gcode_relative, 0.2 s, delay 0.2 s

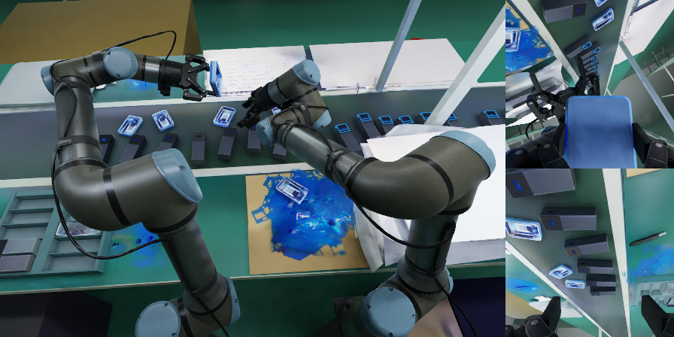R 644 58 294, 19 65 -74, -97 23 -5, 88. L 667 132 429, 10 -93 -37, 89 -8 44, 74. Camera -102 40 1047, 57 -1 -82, -5 -100 -2

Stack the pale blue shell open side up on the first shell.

T1 G91 G1 X-5.0 Y1.4 Z46.9 A3.6 B-7.6 C3.5 S87.6
T2 G91 G1 X0.0 Y0.0 Z0.0 A0.0 B0.0 C0.0 S33.7
